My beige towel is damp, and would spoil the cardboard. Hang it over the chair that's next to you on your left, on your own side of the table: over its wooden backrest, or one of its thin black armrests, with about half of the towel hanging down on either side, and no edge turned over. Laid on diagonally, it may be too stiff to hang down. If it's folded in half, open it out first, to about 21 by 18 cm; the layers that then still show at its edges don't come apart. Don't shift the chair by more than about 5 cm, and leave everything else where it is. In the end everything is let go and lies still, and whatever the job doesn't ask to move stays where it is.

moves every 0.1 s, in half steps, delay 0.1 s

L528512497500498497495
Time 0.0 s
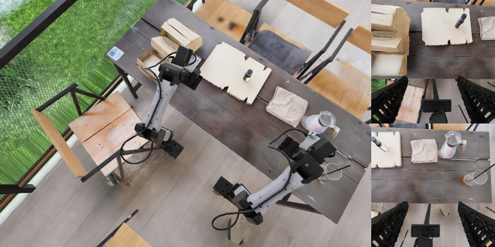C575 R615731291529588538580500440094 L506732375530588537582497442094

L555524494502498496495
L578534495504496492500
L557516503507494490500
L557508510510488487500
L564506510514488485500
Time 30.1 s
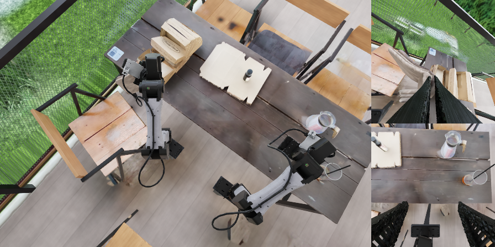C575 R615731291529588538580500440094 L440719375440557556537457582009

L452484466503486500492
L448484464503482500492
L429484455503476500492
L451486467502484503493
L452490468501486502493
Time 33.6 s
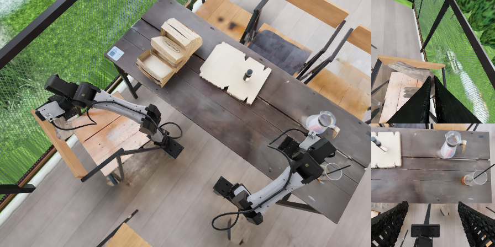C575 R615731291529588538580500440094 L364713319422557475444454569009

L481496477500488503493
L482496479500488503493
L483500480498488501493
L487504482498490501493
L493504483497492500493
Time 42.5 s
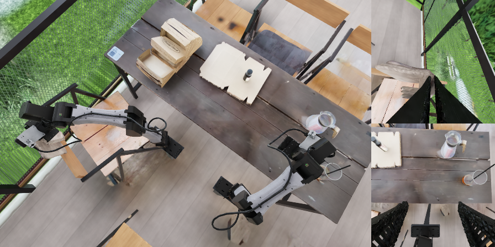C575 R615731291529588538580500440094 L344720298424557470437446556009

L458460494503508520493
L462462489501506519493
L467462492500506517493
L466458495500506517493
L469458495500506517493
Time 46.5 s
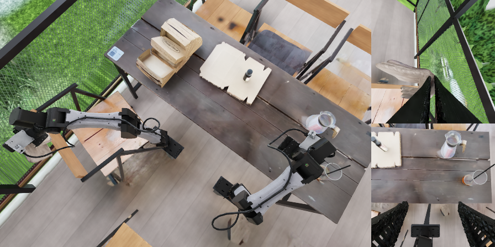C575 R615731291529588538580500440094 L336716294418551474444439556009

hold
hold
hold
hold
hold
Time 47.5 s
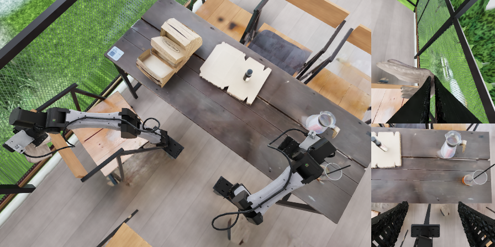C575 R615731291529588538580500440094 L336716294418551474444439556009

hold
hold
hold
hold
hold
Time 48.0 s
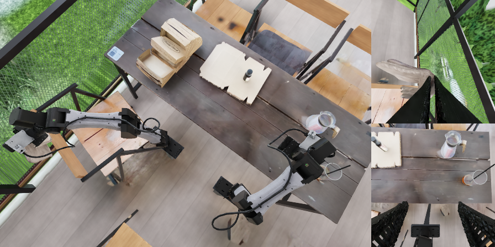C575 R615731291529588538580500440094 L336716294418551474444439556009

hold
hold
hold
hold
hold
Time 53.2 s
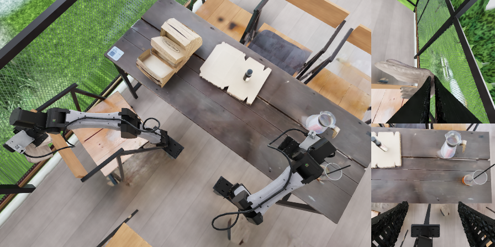C575 R615731291529588538580500440094 L336723294420554474442440556009

L530526493500500510493
L533504481497500517493
L536500481498500514493
L542498466493500510493
L546498458489500508493
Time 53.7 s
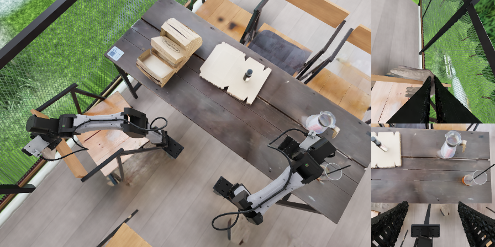C575 R615731291529588538580500440094 L341735292421556474440441554009

L545498464489502506493
L547506463487502502493
L550514463483504500493
L546514471484504499493
L546522468483504497493
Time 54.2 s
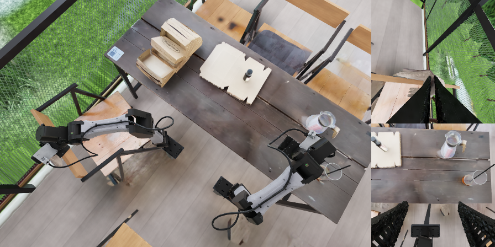C575 R615731291529588538580500440094 L349743284425558470437447556009

L545524469482504499493
L543522473484504499493
L543528473482504496493
L540532473479504495493
L536526481482504496493
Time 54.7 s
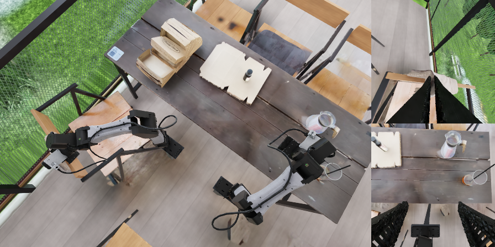C575 R615731291529588538580500440094 L356753279428561467434455560009

L536536481481504494493
L533536481479502495493
L533536481478500494493
L529532481478498494493
L524522482479498495493
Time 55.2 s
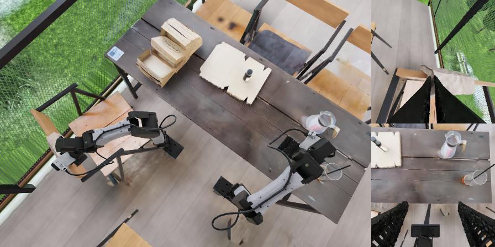C575 R615731291529588538580500440094 L360764277432564464432464564009

L523524483482498496493
L520518487485498496493
L520520490486498495493
L518522491488498494493
L521526492488498491493
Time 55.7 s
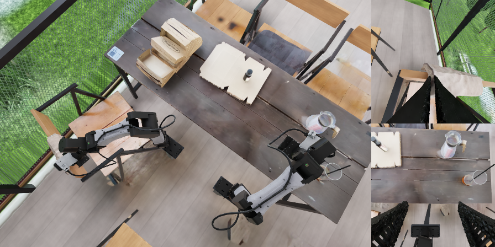C575 R615731291529588538580500440094 L361766275432562461432467566009

L521530492488498491493
L521536492488498491493
L522540493489498488493
L521538495489498488493
L516532495492498489493
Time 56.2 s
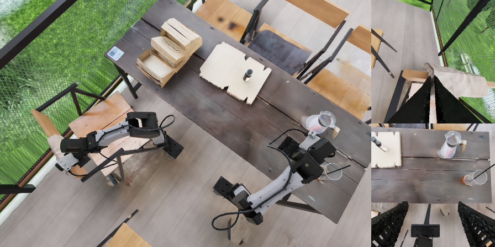C575 R615731291529588538580500440094 L361768275433561459432470566009

L518532497493500490493
L517530500493500490493
L517528500493500490493
L517528500493500490493
L516524501496500491493
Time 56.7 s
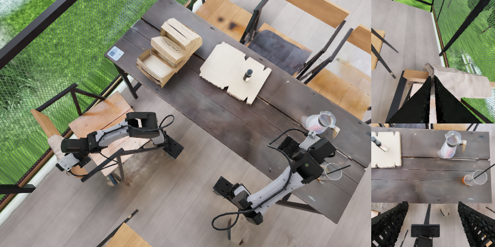C575 R615731291529588538580500440094 L362770274434562457431472567009

L510514500498500494493
L506506501
L504504502
L504504502
L503504500
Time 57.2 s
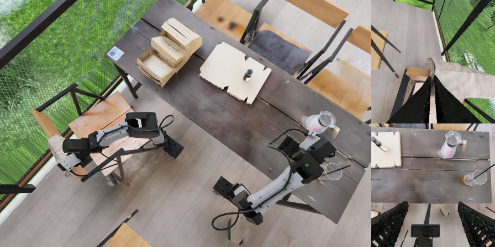C575 R615731291529588538580500440094 L363771274435562456430475567009

L501504502
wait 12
L501506502500506500493
L501508502500512500493
L501506502500512500493
L494496499500510503493
L493490500501508504493
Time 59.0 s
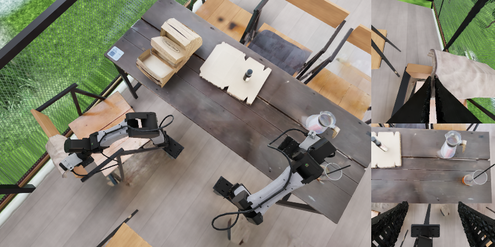C575 R615731291529588538580500440094 L364773275436564458431477569009

L494490499501506504493
L494490499501506504493
L494490499501504504493
L494490499499504506493
L494490499
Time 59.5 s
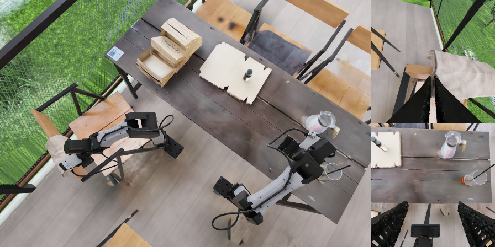C575 R615731291529588538580500440094 L364773275435564459433476570009

L497490500
L497490500
L499492498
L499492498
L499492498
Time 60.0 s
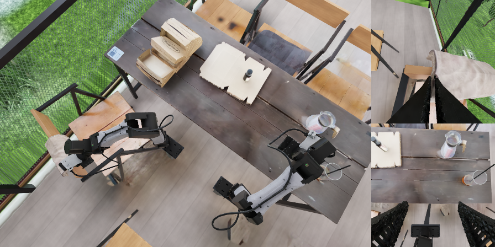C575 R615731291529588538580500440094 L363773275434563460434476571009

L499492498
L499492498
L499492498
L499492498
L499494498
L499492498
L499494498
L500494500
L500494500
L500496500
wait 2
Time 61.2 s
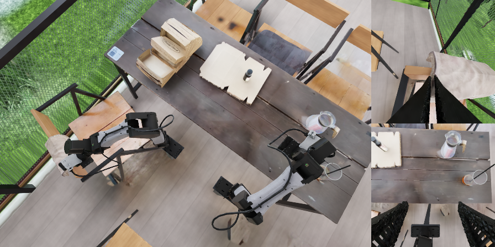C575 R615731291529588538580500440094 L363773275433563460434475571009

hold
L500500500500500500521
L500500500500500500521
L500500500500500500516
hold
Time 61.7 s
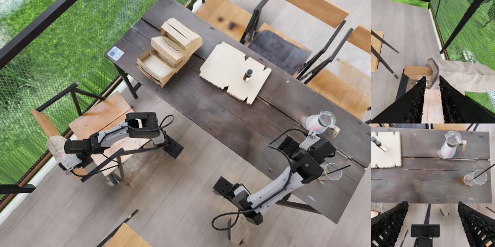C575 R615731291529588538580500440094 L363773275433563460434475571028

hold
hold
L503472498
L505444494
L511420494502500499505
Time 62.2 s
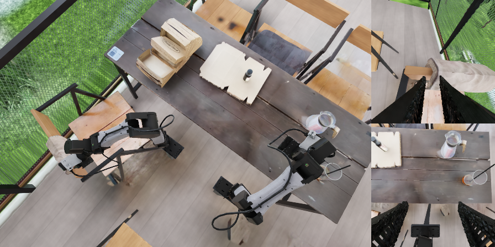C575 R615731291529588538580500440094 L364771275433563460434475571028

L511404492502500499505
L530396503504502499510
L547402517508504497507
L567402530509506496511
L573400535512506496508
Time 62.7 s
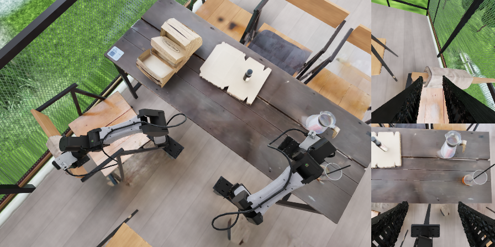C575 R615731291529588538580500440094 L367751275429558460436471571041

L556436528511504494505
L533476518511504492500
L516514511510502487500
L508524507509500486500
L504516502507498490500
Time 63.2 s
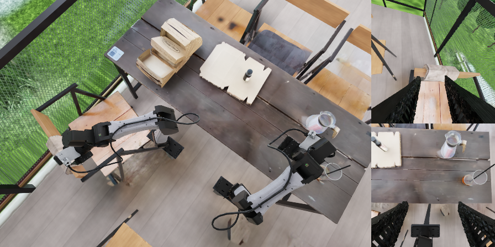C575 R615731291529588538580500440094 L375739279427558464439468573047

L501512502506498491500
L497508500504500495500
L494506499
L497508500
L498504497
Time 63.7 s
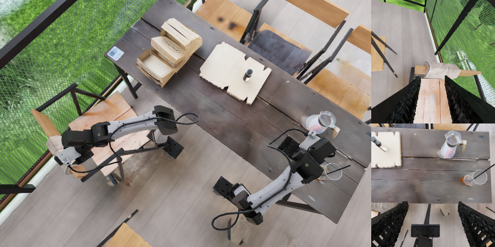C575 R615731291529588538580500440094 L375741279429562466438469572047

hold
L498496497
hold
hold
hold
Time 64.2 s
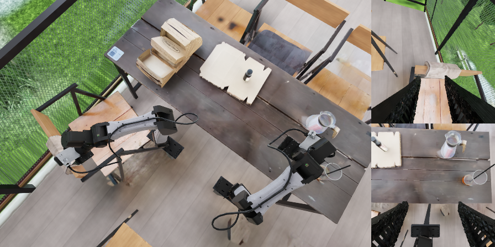C575 R615731291529588538580500440094 L375740279429562466438469572047

hold
hold
hold
hold
hold
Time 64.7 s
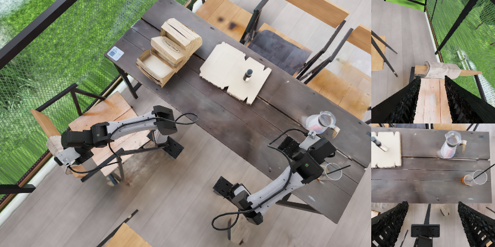C575 R615731291529588538580500440094 L375741279429562466438469572047

hold
hold
hold
hold
hold
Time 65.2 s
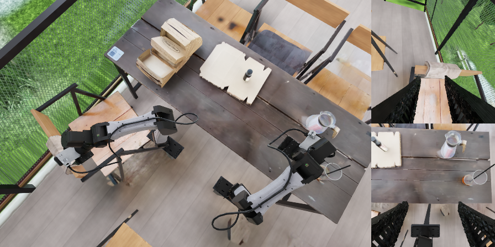C575 R615731291529588538580500440094 L375741279429562466438469572047

done
